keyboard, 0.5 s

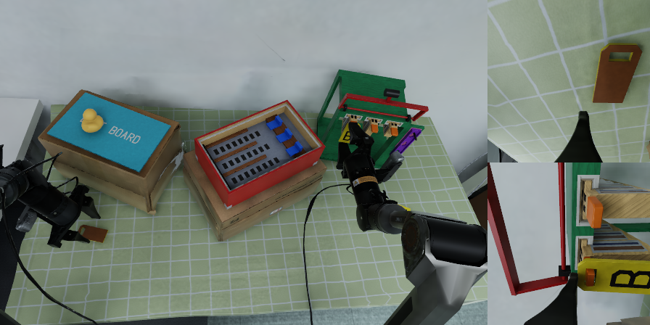R 327 671 485, -7 9 99, -2 100 -9, 70. L -302 796 270, 34 94 -9, 19 2 98, 55. Camera 849, 8 86 51, 100 -9 0

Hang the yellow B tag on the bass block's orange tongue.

R> d1 w3 x7
